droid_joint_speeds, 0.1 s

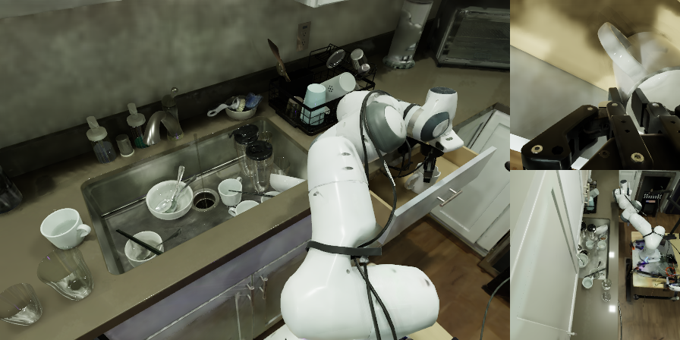R joints -29 64 -57 -80 44 121 64, 226 -698 -83, -20 -11 -97, 49 -87 0, 18. Camera -89 264 705, 61 -40 -69, -55 -83 0

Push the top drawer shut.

[0.00, -0.05, -0.04, 0.02, -0.04, -0.10, 0.01, 0.61]
